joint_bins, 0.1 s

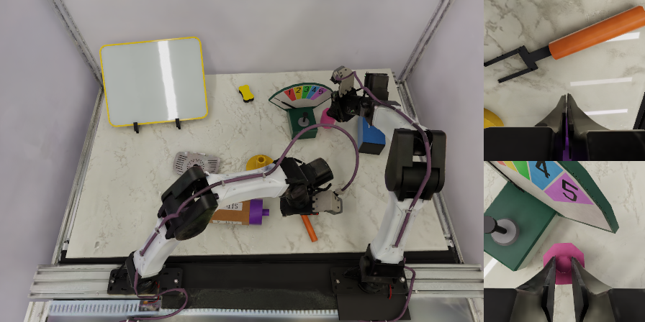R joints -4 117 83 -10 -32 -29, 520 -256 90, 64 51 -57, 63 -77 1, 16. L joints -65 125 101 -52 6 29, 185 -102 46, -1 -25 -97, -100 8 -1, 0. Camera -165 11 963, 50 3 -87, 0 -100 -3

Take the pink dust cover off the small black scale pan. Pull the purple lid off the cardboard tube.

128 129 128 128 128 128 0 128 128 128 128 128 128 0
